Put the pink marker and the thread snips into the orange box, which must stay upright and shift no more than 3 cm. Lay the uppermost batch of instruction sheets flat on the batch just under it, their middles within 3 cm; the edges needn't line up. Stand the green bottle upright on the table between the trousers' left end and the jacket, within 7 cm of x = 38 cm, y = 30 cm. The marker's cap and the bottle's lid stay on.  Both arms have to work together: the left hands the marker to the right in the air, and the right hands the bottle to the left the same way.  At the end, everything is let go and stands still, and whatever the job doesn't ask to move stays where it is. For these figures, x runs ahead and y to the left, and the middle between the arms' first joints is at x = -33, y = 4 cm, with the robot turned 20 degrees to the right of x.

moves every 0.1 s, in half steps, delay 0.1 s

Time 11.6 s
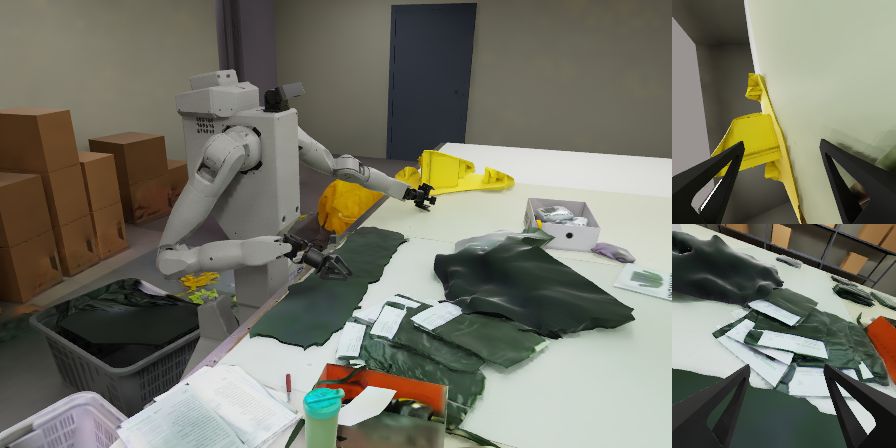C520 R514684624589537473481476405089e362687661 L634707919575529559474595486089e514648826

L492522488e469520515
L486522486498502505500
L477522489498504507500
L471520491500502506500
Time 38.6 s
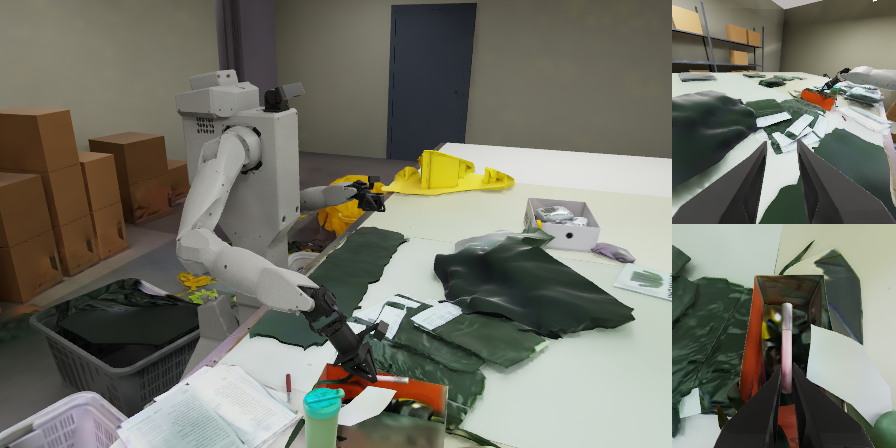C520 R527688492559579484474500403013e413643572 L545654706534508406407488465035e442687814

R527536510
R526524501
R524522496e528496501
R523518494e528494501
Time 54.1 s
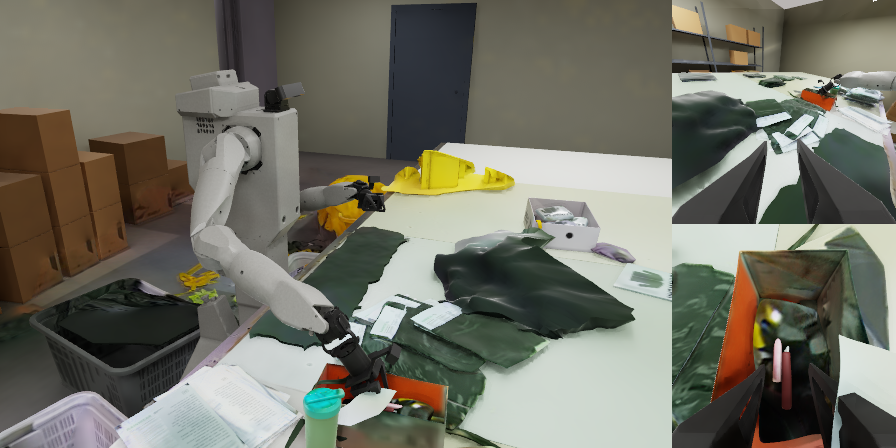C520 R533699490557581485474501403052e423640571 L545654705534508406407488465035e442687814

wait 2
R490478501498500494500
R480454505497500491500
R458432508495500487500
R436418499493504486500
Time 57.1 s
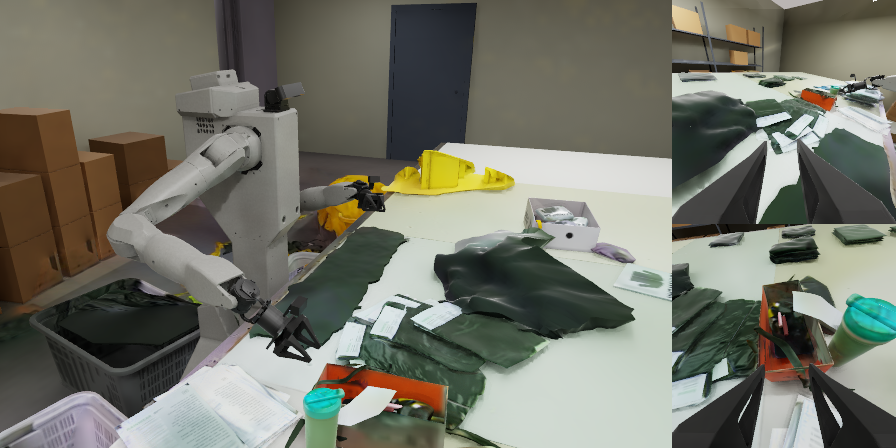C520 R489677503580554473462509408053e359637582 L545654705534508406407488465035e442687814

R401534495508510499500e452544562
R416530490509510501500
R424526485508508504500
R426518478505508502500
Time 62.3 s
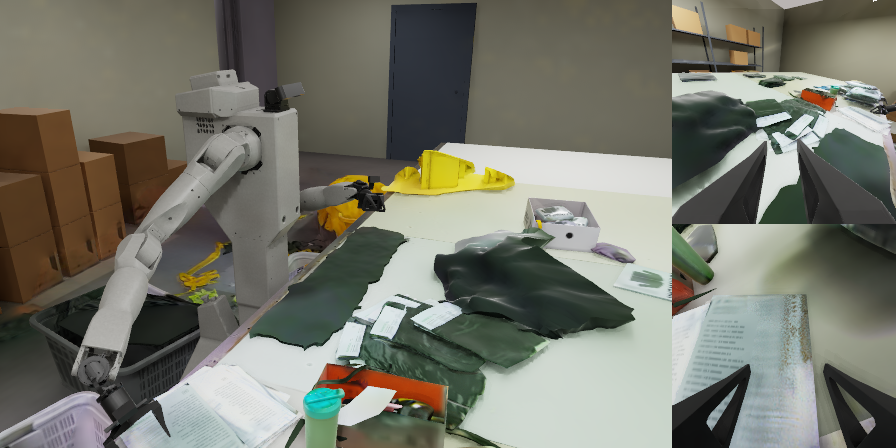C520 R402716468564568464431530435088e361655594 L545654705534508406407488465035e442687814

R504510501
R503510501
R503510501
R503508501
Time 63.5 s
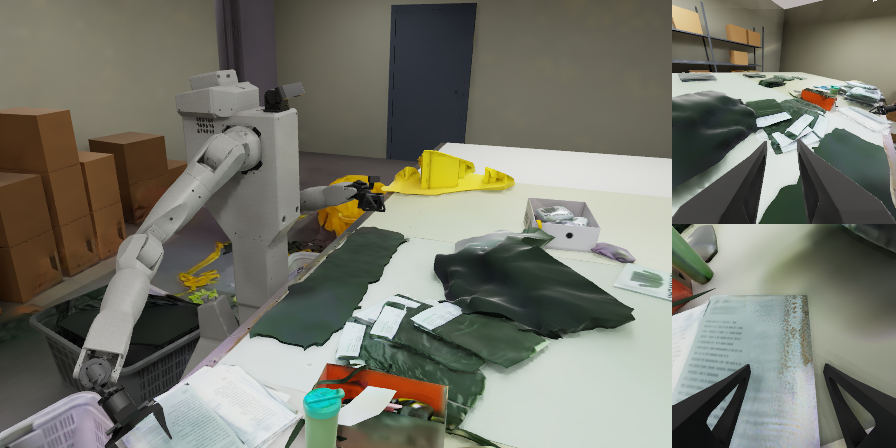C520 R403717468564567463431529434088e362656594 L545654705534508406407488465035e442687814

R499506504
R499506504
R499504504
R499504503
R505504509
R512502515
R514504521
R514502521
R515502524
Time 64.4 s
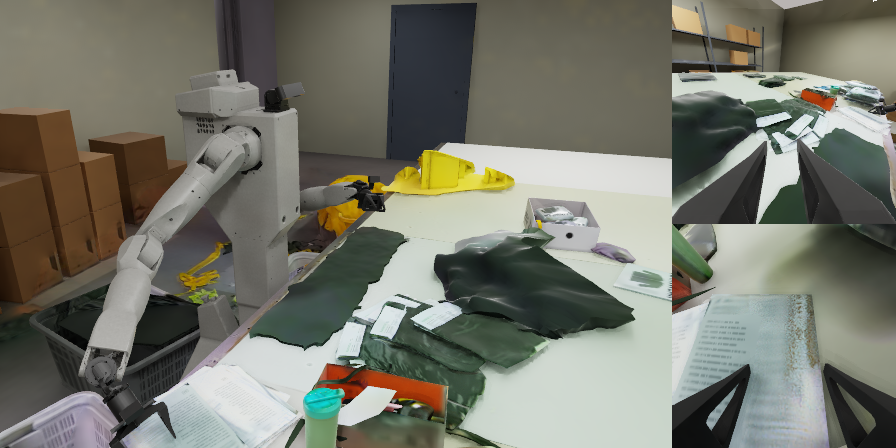C520 R405717469563568462430528434089e361657596 L545654705534508406407488465035e442687814

R519502529
R522502531
R521502529
R522502531
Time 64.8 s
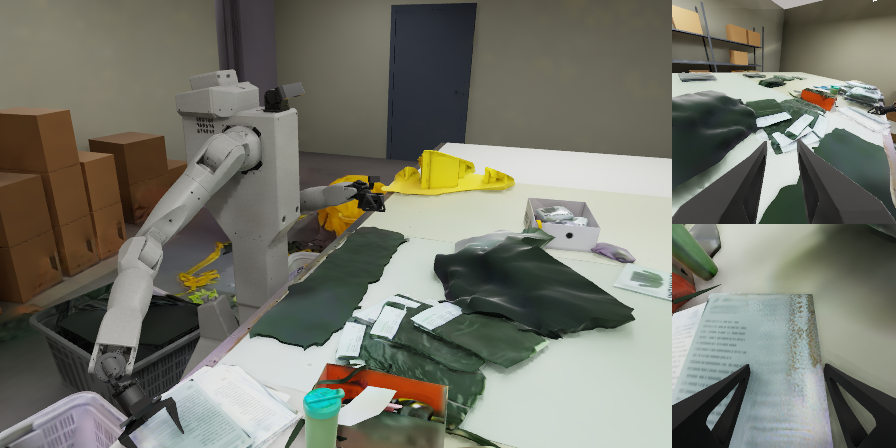C520 R409717473562568462430527434089e359660600 L545654705534508406407488465035e442687814

R522502531
R522502531
R522502531
R522500532
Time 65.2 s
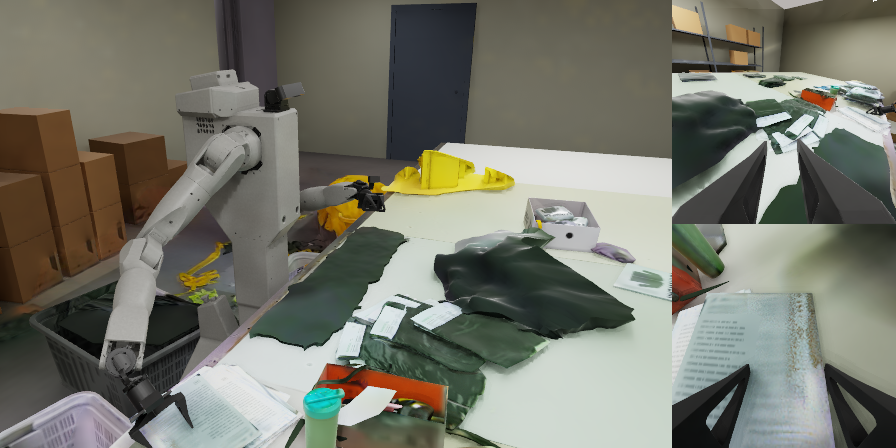C520 R413717478562568462430527434089e358663604 L545654705534508406407488465035e442687814

R524496532
R527490535
R527486535
R518486521e483496512
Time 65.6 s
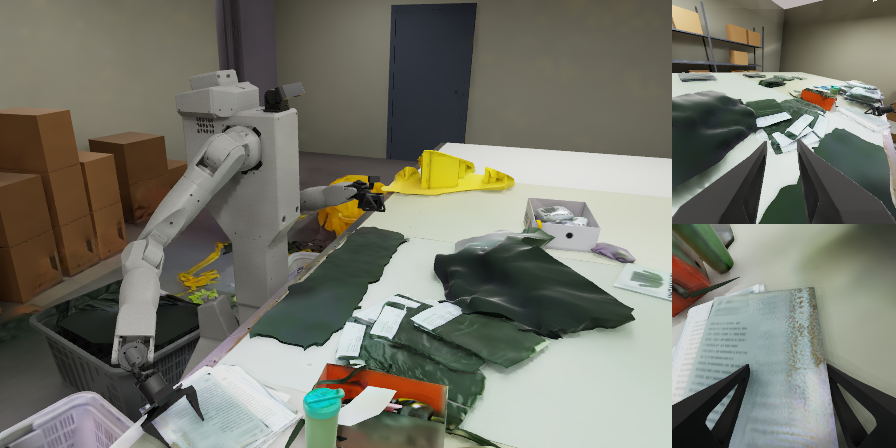C520 R418717484563569463430528434089e357665608 L545654705534508406407488465035e442687814

R513486512e481492507
R510486509
R512484510
R513484508
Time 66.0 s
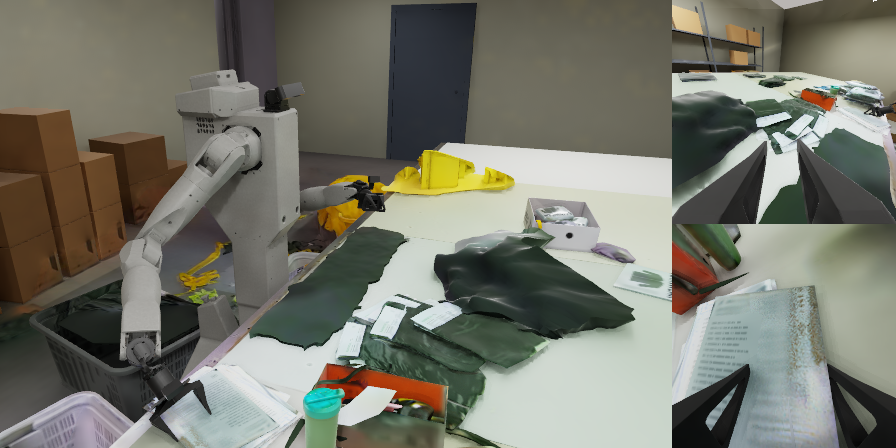C520 R421717488563569464430529435089e355666611 L545654705534508406407488465035e442687814

R511486507
R510486503e487490500
R510486503e485488499
R508488504
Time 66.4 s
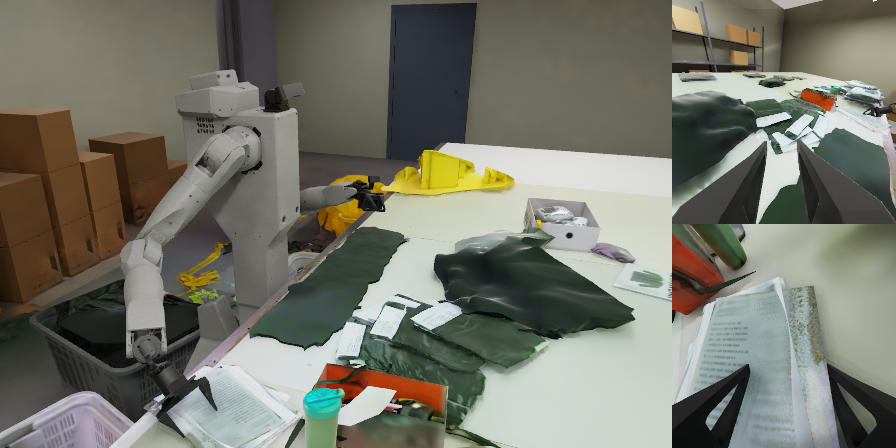C520 R424717491563568464430530435089e354667613 L545654705534508406407488465035e442687814

R506486500
R505484496
R501484491
R499486492
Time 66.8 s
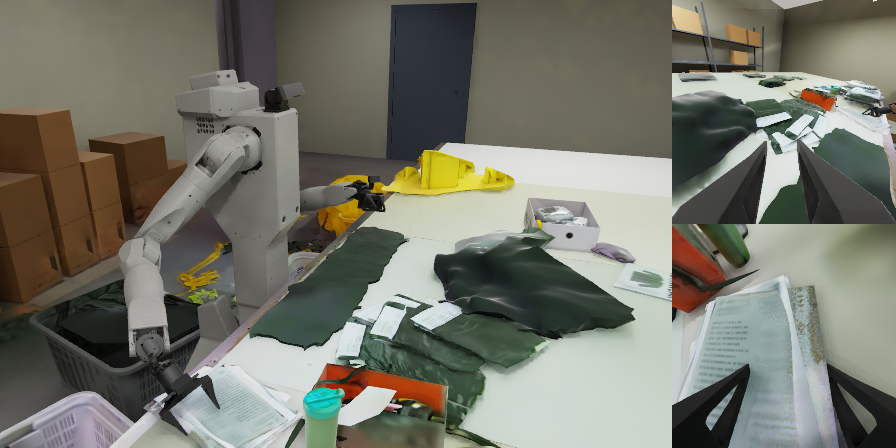C520 R425717492563569464431529434089e353666613 L545654705534508406407488465035e442687814

R499486492
R499486490
R500490494
R500490494
R501494496
R501496497
hold
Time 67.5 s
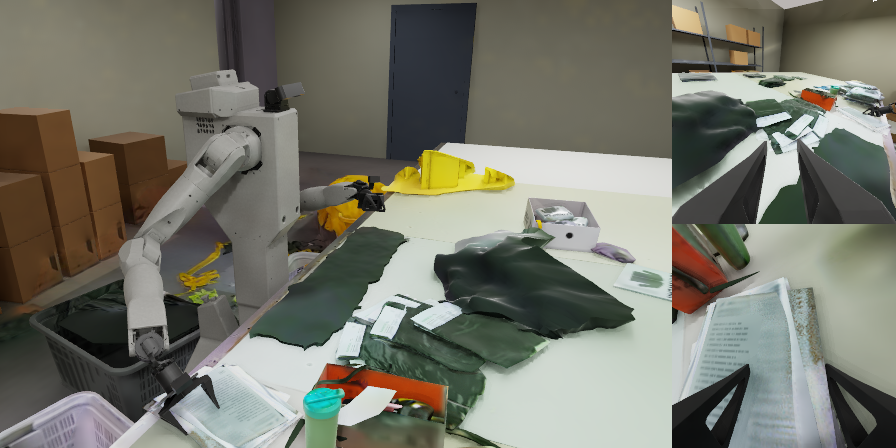C520 R425716492563568464430530435089e352666613 L545654705534508406407488465035e442687814

Re494492496
R495474493497498499500
R489450487494496500500e481478490
R507432485488490496500
R526426482484484491500
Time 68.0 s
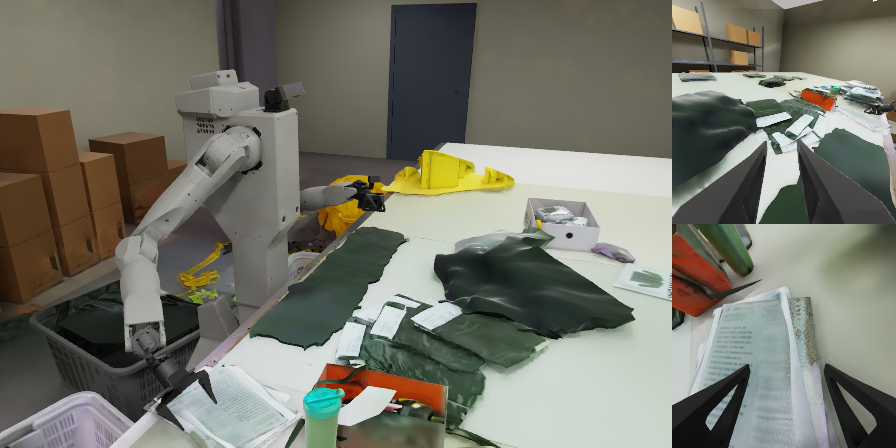C520 R424710491565567463432529433089e351663612 L545654705534508406407488465035e442687814

R548444481482482492500
R560460478483486493500
R570472477485486493500
R574474476484486491500
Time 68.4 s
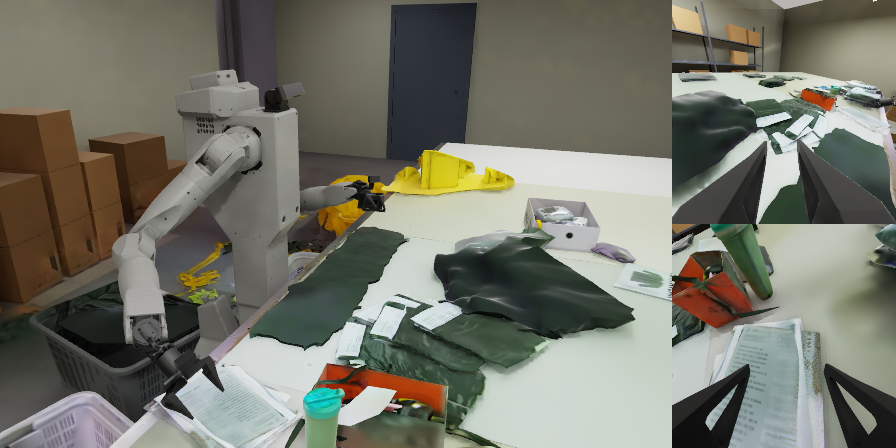C520 R433699487572558463441524423089e351660607 L545654705534508406407488465035e442687814

R570472471484486491500
R571468473484486491500
R571470473484486491500
R573468472484486491500
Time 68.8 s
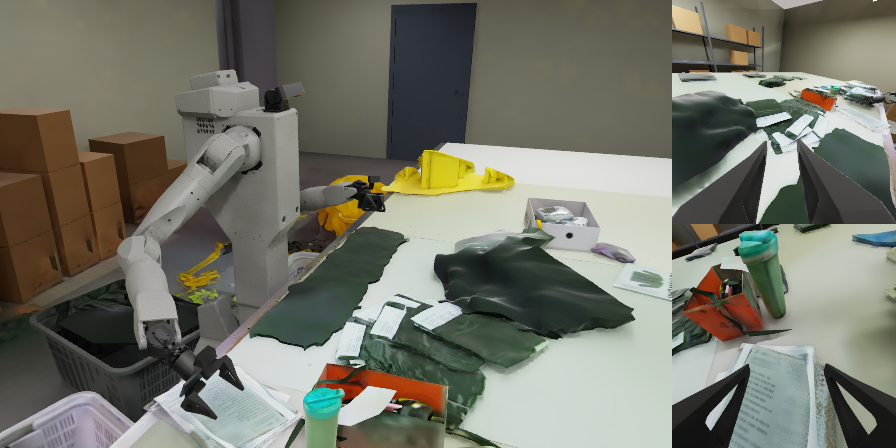C520 R446695482579550465451519415089e358659600 L545654705534508406407488465035e442687814

R570470471484488491500
R570468471484488491500
R573466472484486491500
R569468473485486493500
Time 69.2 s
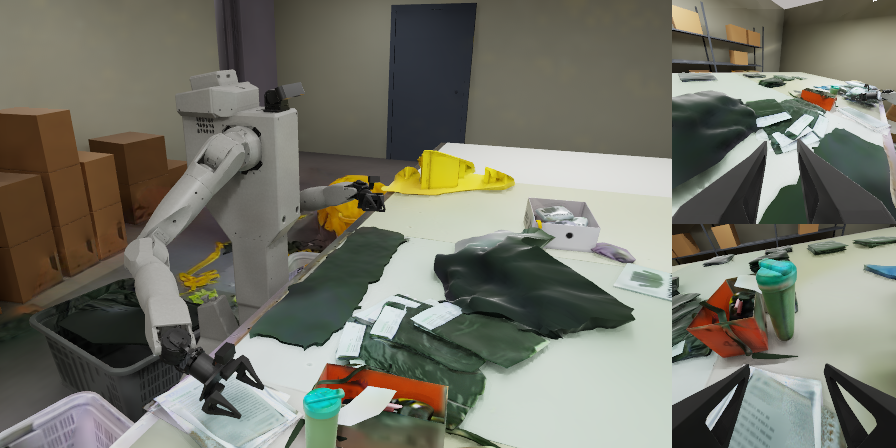C520 R460690478585541468460512409090e366658593 L545654705534508406407488465035e442687814

R544474480490492495500
R538476480492494494500
R534484483492494494500
R535490485492494496500
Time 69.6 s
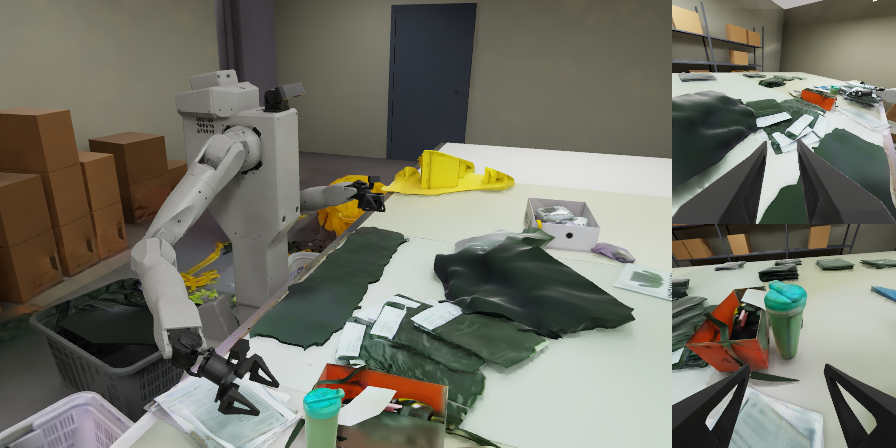C520 R469686474589536471466506406090e373656588 L545654705534508406407488465035e442687814

R532484489492494494500
R528482488494496496500
R519488489495498498500
R517492494495496498500
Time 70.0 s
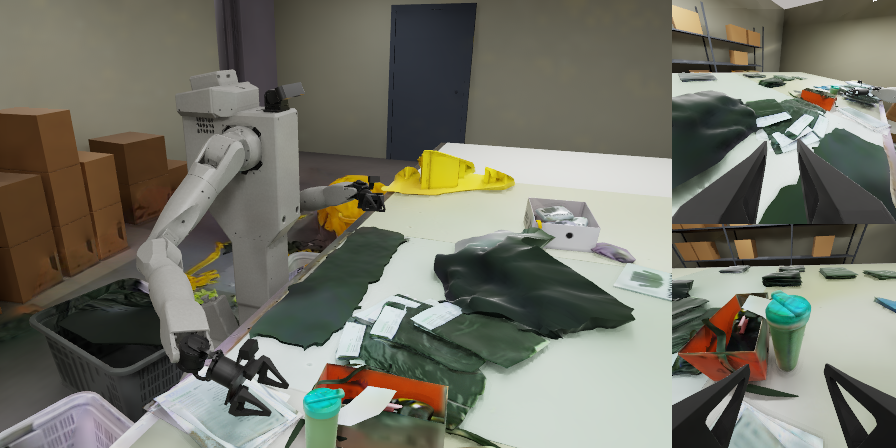C520 R474684472590532472470503405090e378655585 L545654705534508406407488465035e442687814

R515494495
R514494493497498499500
R517492494497498497500
R515492495
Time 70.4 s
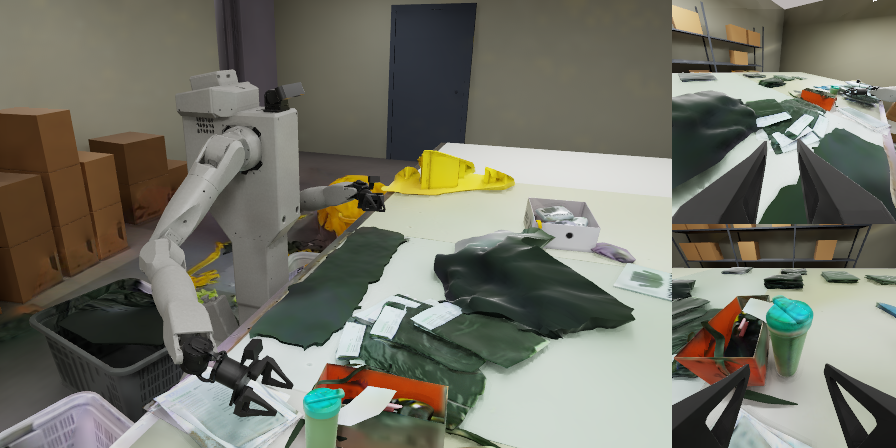C520 R477683472591531473472501404090e381655584 L545654705534508406407488465035e442687814

R508496497
hold
hold
hold
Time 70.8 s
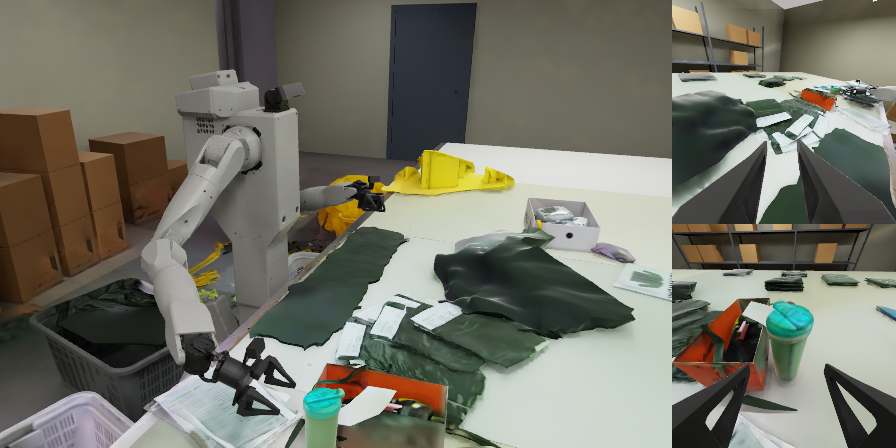C520 R478682471592530474472501404090e383655583 L545654705534508406407488465035e442687814

R514508493498494501494
R520512491498490501494
R527508482500490500500
R525498481499492498500
R532496476499494498500
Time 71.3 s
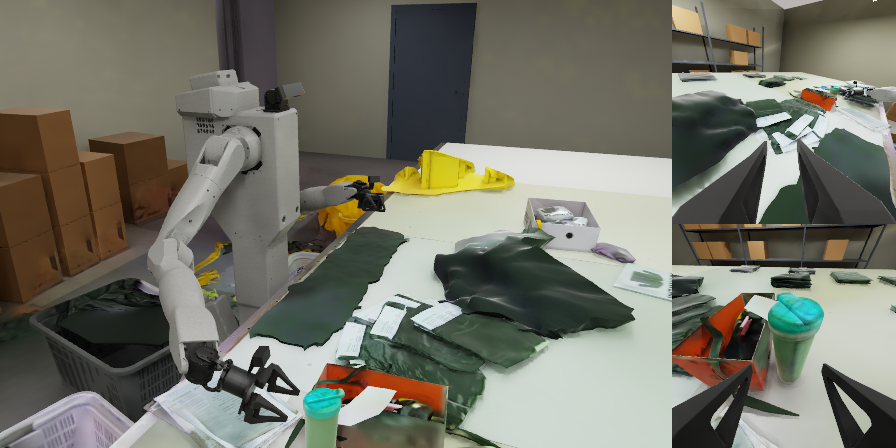C520 R482687470593531480479501402084e389653580 L545654705534508406407488465035e442687814

R532498482
R535502485499498498500
R528500490
R526504491499498498500
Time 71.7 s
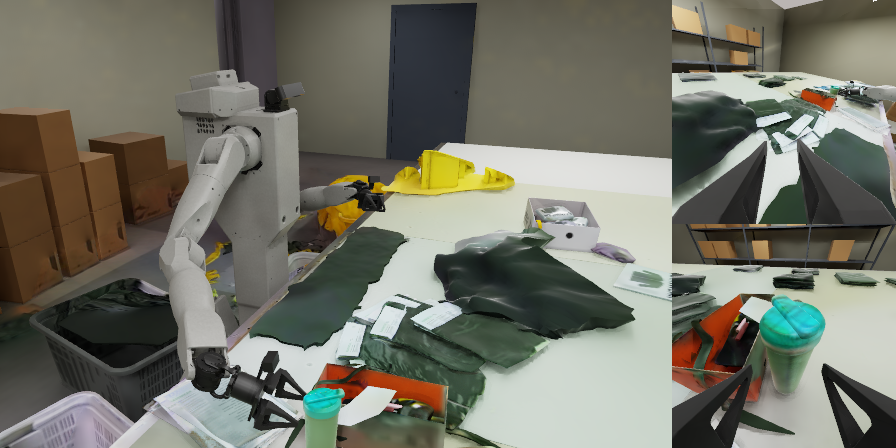C520 R487687467593531483482500402084e399651577 L545654705534508406407488465035e442687814

R531504493
R536510494
R535506498
R532504499
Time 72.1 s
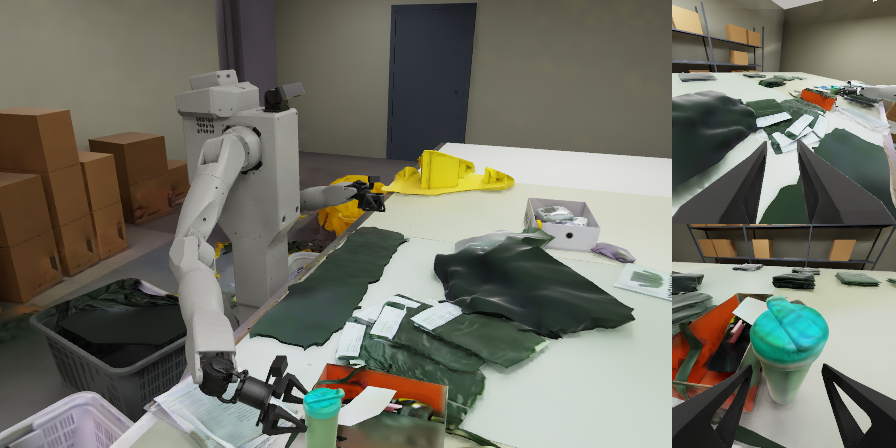C520 R492689466594531483482499402084e406649575 L545654705534508406407488465035e442687814

R519504500
R515506501
R517506500
R519508500
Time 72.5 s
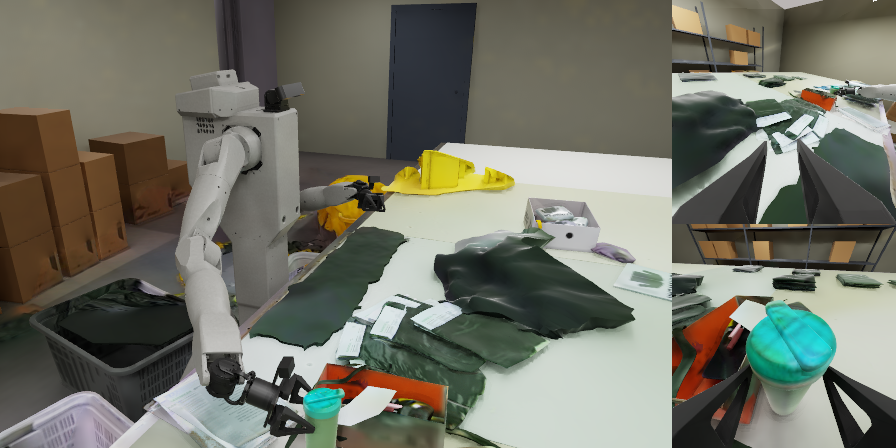C520 R495689465594531483482499402084e411649575 L545654705534508406407488465035e442687814

R522506501
R520504501
R513504502
R508502504
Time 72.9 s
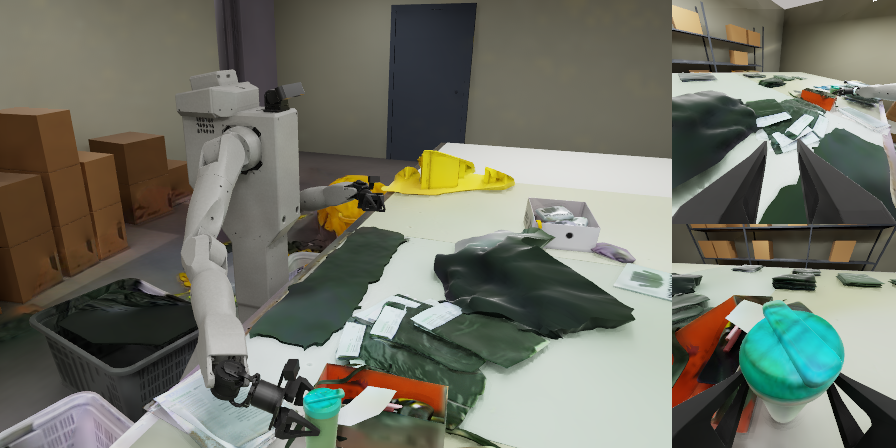C520 R498690465594530483482500402084e415648575 L545654705534508406407488465035e442687814

R503504503
R503504503
R503504503
R503504503
R503504503
R503502501
hold
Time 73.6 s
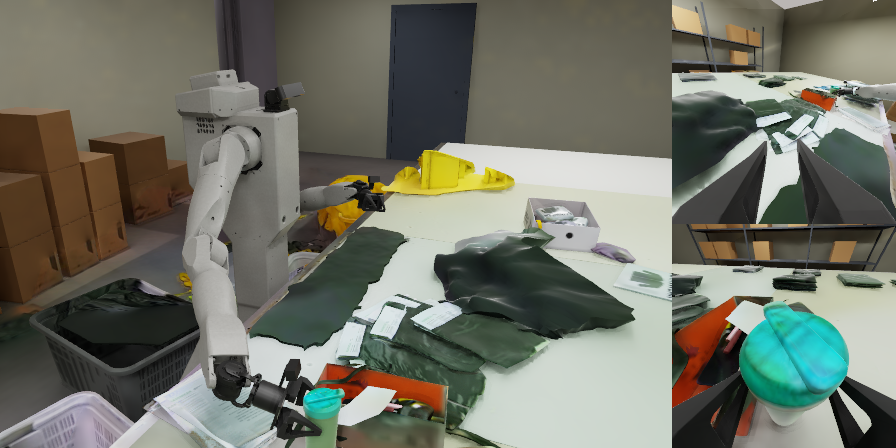C520 R499690465594530483483500402084e416648575 L545654705534508406407488465035e442687814

hold
hold
R501500502500500500460 L500500500500500500540
R500500500500500500460 L500500500500500500540
